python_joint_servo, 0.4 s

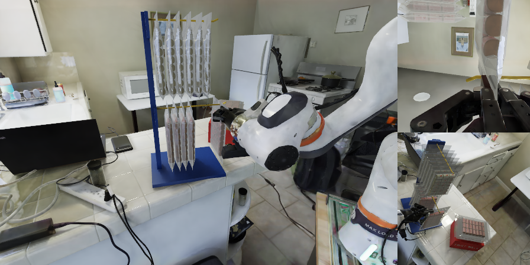R joints -6 -17 36 -146 -93 108 134, 522 37 251, 70 -71 -1, 71 70 0, 5. Camera 264 652 466, 46 -78 -42, -86 -51 0
arm.servo_j([-0.104, -0.296, 0.625, -2.552, -1.626, 1.888, 2.332])
arm.gripper.move(0.005)

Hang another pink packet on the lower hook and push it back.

arm.servo_j([-0.105, -0.302, 0.626, -2.554, -1.626, 1.888, 2.332])
arm.gripper.move(0.000)
